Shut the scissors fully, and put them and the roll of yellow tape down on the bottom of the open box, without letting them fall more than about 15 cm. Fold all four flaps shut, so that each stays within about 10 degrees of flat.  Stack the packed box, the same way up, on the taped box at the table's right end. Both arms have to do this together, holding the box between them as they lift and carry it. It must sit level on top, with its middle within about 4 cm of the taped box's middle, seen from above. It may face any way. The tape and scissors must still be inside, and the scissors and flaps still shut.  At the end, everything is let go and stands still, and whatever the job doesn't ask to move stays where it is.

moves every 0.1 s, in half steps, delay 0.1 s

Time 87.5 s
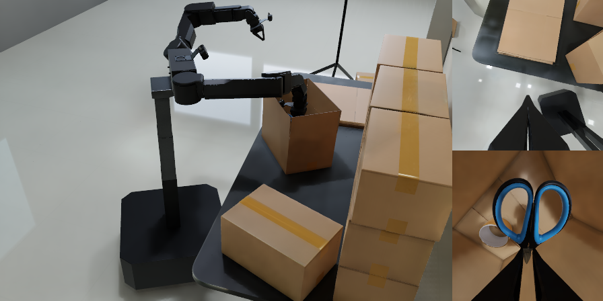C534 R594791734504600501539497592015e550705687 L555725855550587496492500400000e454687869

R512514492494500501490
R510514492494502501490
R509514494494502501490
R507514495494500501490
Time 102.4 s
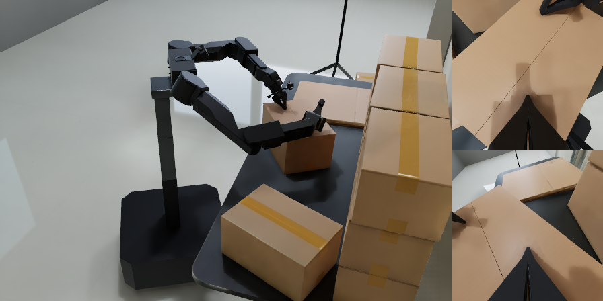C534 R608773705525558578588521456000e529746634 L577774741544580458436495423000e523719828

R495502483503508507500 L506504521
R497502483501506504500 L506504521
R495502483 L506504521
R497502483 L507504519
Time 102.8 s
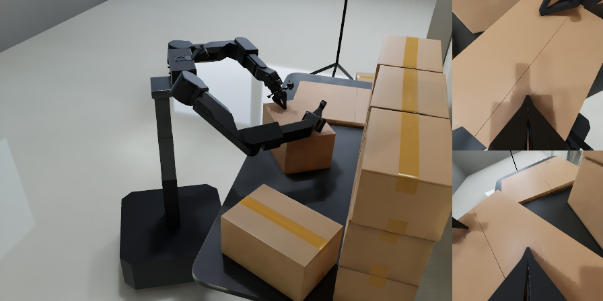C534 R608773705526556578584526453000e528747633 L577774741543579457436494423000e522719828

R497502483 L505504517
R497502481 L504504511
R499502484 L504504511
R499502484 L505504509
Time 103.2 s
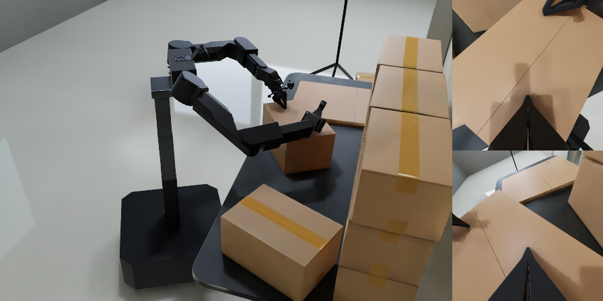C534 R608773705526556578584526453000e528748633 L578774742543580458437494423000e522720829

R500500488 L503504509
R501500492 L503504509
R501500494 L503504509
R501500494 L503502509
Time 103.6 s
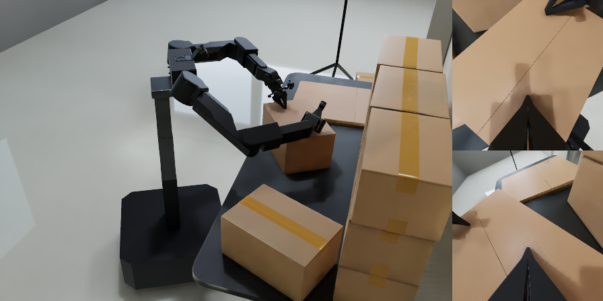C534 R608773704526557578584526453000e528747632 L578774742543580458437494423000e522720829

R501500496 L503504509
L503504509
L503502507
L503502507
R503490494503504505500 L502492511498500500500
R503480492507508509500 L500482512494502499500
R504458487512514512500 L499460518490504496500
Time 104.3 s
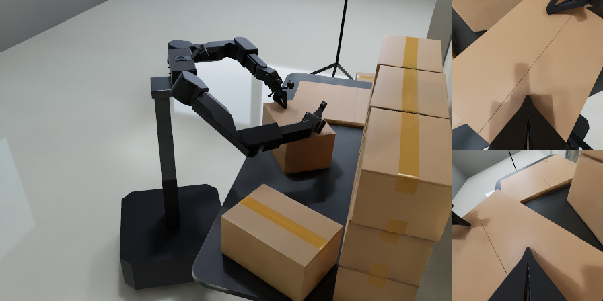C534 R608773702526557578582530451000e527747631 L578774744543579457437493423000e521720830

R504438489517518517500 L496440511489506494500
R500434486518520515500 L496434511487508492500
R498440487518518515500 L490436508488512490500
R492462478517518519500 L495452519489508492500
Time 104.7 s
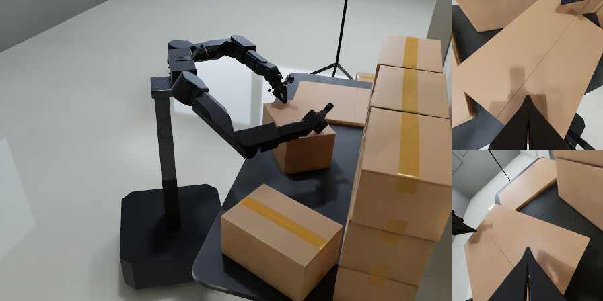C534 R609767696530553579566548442000e524746627 L578770750542577453436488424000e517719837

R493476472515520521500 L498460526489504492500
R489482468515518521500 L499470528489504492500e469512535
R489480468517518519500 L499474530489504492500e470516533
R492480466517520519500 L501486531489502494500
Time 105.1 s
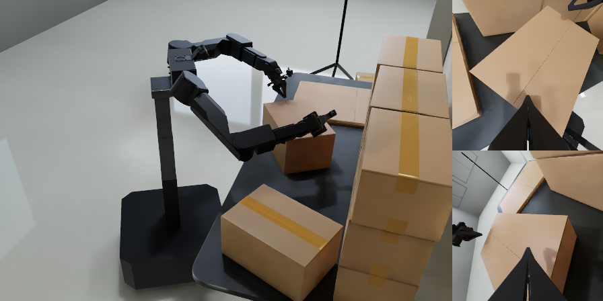C534 R608765687533551579545565439000e519746622 L578766759544573447435485425000e511720845

R492482466515520521500 L502486533491502494500
R495486473517520519500e480510488 L507486532491502492500
R496490479517518519500e483516493 L505492527491502494500
R497506495519518522500 L504508515490502496500
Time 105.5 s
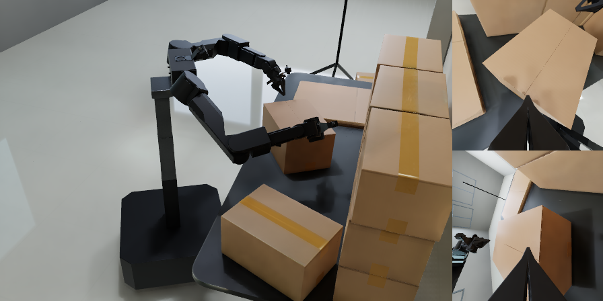C534 R606767677538550578517579441000e513747617 L578768768545569443435482427000e505723851

R502512502519518520500 L503514505490502496500
R503516507519518520500 L498520498490504496500
R505522507519520522500 L498522498490504496500
R504522513521518522500e498548522 L500526500492504497500
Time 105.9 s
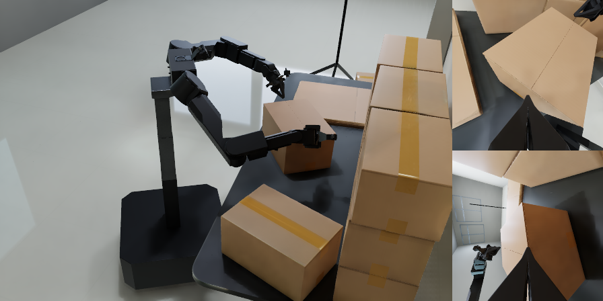C534 R606773673541548577495586449000e511750617 L578774770544566439434477428000e502727853

R506518513519516520500e498554526 L500522498492504497500e494530499
R507508530519510509500 L503510496e496524499
R508504526515508507500 L503500494494502497500
R507502516513508508500 L505492493495502495500
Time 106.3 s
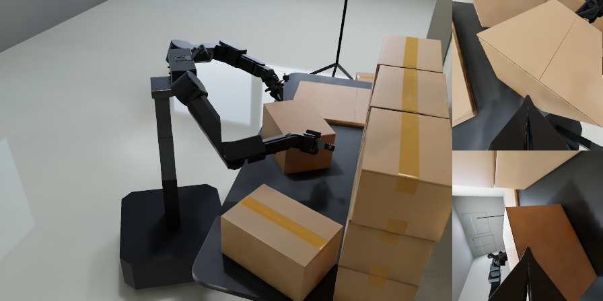C534 R606778672544548576477588459000e509757619 L577781771543564436434474429000e501733853

R509502518513508506500e505538529 L505494493495502495500
R510504522513506506500e506544534 L503498492495502495500
R507502532513504504500 L504492490497502495500
R508500522510504504500 L504492490497504495500
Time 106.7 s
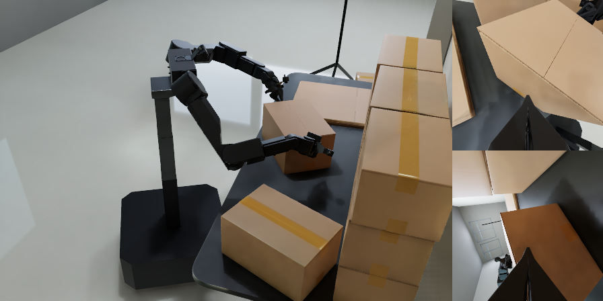C534 R606781671546547576468588465000e508762622 L577784772543563435435472430000e500734853

R507498516510506504500 L504492490495504493500
R509498518511506504500e506528525 L503496492497502495500
R506498523510502502500e507530528 L502492490
R509494530509500497500 L504482489497504495500
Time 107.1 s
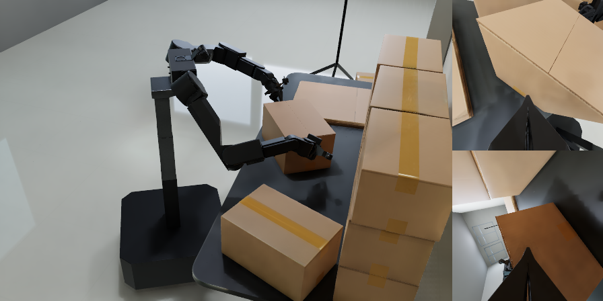C534 R606783670547547575462587470000e508764623 L577786773543562434434471430000e500736853

R506490523505498497500 L502482486497504495500
R507486519 L504482487499502496500
R507488519 L502482486499502496500
R507488519505498497500 L503480484497504493500
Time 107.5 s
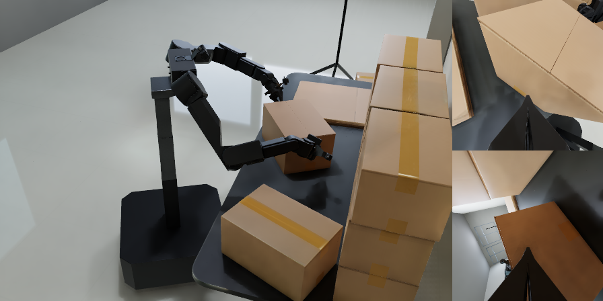C534 R606784671547546576461588471000e508766624 L577787773543562434434471430000e500736853

R507488519 L501480484499504496500
R506488513 L500484488
R503492505 L500486488
R504490501 L500490490
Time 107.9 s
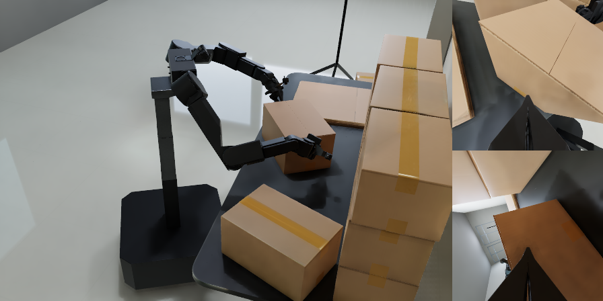C534 R607784673546545577462588472000e509767625 L577786773544561434434472430000e500736853

R504492503 L499492494
R504492503 L501492496
R502494502 L500494498
L502494498
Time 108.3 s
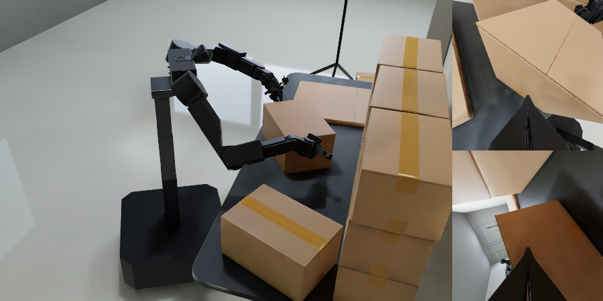C534 R607783673547544577462588472000e509766625 L577785772543561433434472431000e500736853

L502494500
L502496500
hold
hold
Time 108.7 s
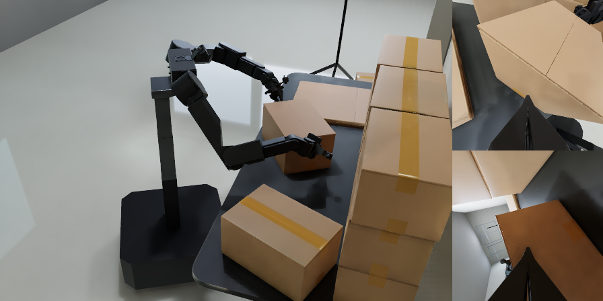C534 R607783673547544577462588472000e508767625 L577785772544561433433472431000e500736853

hold
R489500502500502500500 L504498489500504500500
R479500506500506500500 L508500479500506500500
R468500519500504498500 L514500466498506500500
R461514526500502502500 L515504462500506500500
R470512529e481534515 L511502470
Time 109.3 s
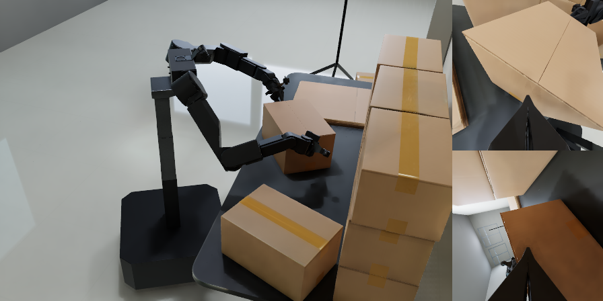C534 R604781675551544574462589474000e506769626 L578784766541560431430472435000e502736851

R478506533502494500500e492530521 L506500475500502500500
R482506533504492501500 L499500473498504500500
R479508537504490501500 L494498464496508497500
R481498541504488501500 L495488460496508497500
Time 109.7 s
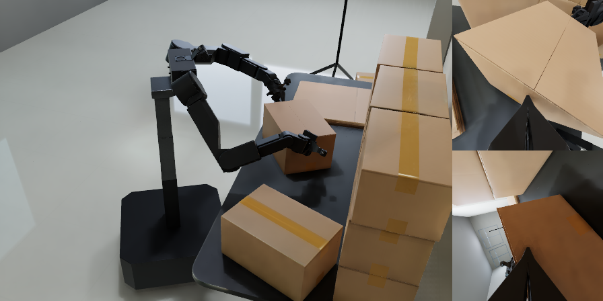C534 R603781676552544574461589475000e505772627 L579784765541560431430472434000e504736849

R480490545504488499500 L492478456494508499500
R482464544505488497500 L492454454494510497500
R483444542505488497500 L492432452494510497500
R488408536505488495500 L493396448493510495500e511480494
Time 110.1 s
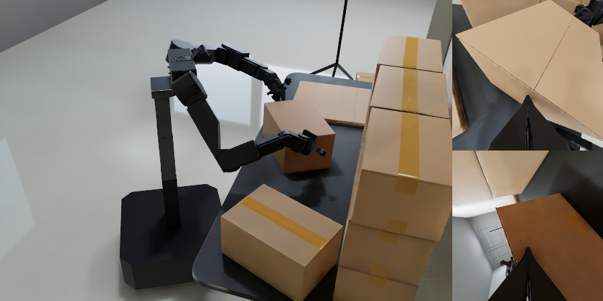C534 R602780676551545574459588475000e506771627 L580782766540562433431472433000e504735849

R489380530503486492500 L490374443491512492500e511476494
R490370523502486490500e535464500 L487366437489514492500
R488376520502488490500e536464502 L487368437494514491500
R491382515503490492500 L490372431495512491500
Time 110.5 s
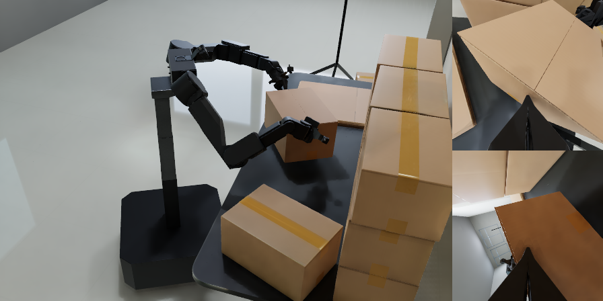C534 R603761675550544574459588475000e511764625 L581764765541561432431472433000e505729850

R491386505501490494500 L491376423495514493500
R495386495497492493500 L489378413495518495500e540468460
R494394497499492496500 L490380417495516495500e540470458
R498408489500492500500 L498388410493512495500
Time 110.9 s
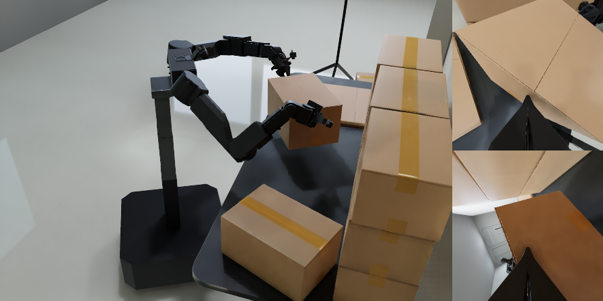C534 R604738670552542574462589476000e516753623 L582743760540562433430473434000e508720847

R499420484500490500500 L505396405495512493500
R501450482498492500500 L503424403495514495500
R502476490498492500500 L500452411494512497500
R499496504499490504500 L496474422494512497500
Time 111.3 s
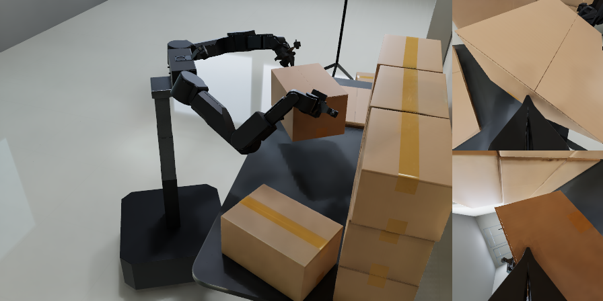C534 R605723661553541574463590476000e517741619 L585728751540561432429473435000e514714841

R498496512500490502500 L492474430494512497500
R496490513500490500500 L491472433496512497500
R495492517500490500500 L489474435496512497500
R494494521498490500500 L488478441496510497500e522502467
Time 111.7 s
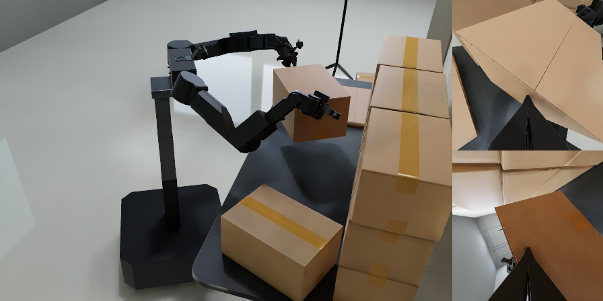C534 R606722655553542573461589477000e517737617 L587726746539561431429473435000e517712837

R494494523498490500500 L486480443496510497500e522504469
R494494521498490500500 L487480439494512497500
R495492519500490498500 L487490437494512499500
R494492521500490498500e499484496 L487490439496512499500
